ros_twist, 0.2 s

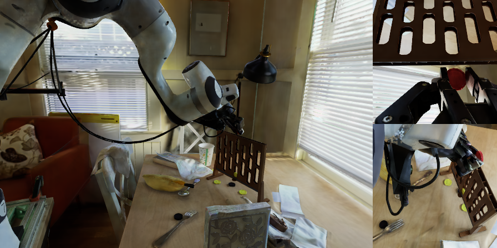R 782 165 271, 69 12 -71, -17 99 0, 29. Camera 258 -513 488, 39 89 -23, 92 -39 2

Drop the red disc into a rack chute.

twist: {linear: {x: 0.000, y: -0.001, z: -0.008}, angular: {x: 0.00, y: 0.00, z: 0.00}}
gripper: {position: 0.000}
